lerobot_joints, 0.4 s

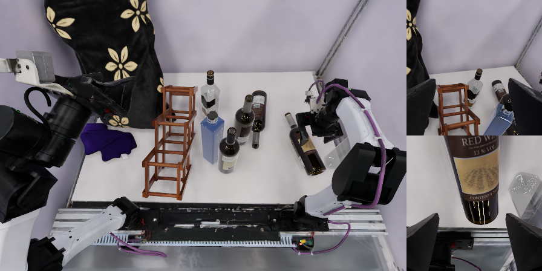R joints -13 91 75 -65 0 -17, 269 -376 134, 15 -2 -99, 8 -100 4, 83. L joints -35 47 89 -32 -15 -9, 204 212 537, 93 -34 17, -37 -91 21, 84. Camera -112 13 853, 49 3 -87, 1 -100 -3
{"right_j1.pos": -13.3, "right_j2.pos": 90.6, "right_j3.pos": 74.7, "right_j4.pos": -65.3, "right_j5.pos": -0.3, "right_j6.pos": -17.4, "right_grip.pos": 99, "left_j1.pos": -34.7, "left_j2.pos": 46.5, "left_j3.pos": 88.7, "left_j4.pos": -31.6, "left_j5.pos": -14.6, "left_j6.pos": -9.3, "left_grip.pos": 100}

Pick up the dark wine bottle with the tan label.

{"right_j1.pos": -13.2, "right_j2.pos": 97.4, "right_j3.pos": 77.3, "right_j4.pos": -66.8, "right_j5.pos": 0.2, "right_j6.pos": -23.4, "right_grip.pos": 100, "left_j1.pos": -34.7, "left_j2.pos": 46.5, "left_j3.pos": 88.7, "left_j4.pos": -31.6, "left_j5.pos": -14.6, "left_j6.pos": -9.3, "left_grip.pos": 100}
